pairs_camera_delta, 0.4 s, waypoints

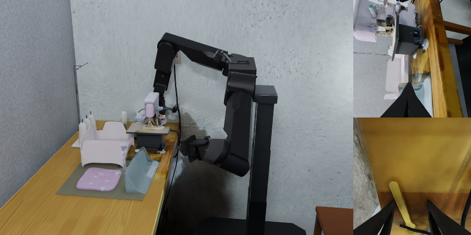R -99 34 2215, 0 93 38, -9 38 -92, 48. L 11 129 1728, -63 -2 78, 29 92 26, 0. Camera 805, 0 -94 -34

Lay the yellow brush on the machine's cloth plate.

R: position x=-1 y=+1 z=-3 rotation rx=-0.6 ry=+0.1 rz=+0.1 grip=-48
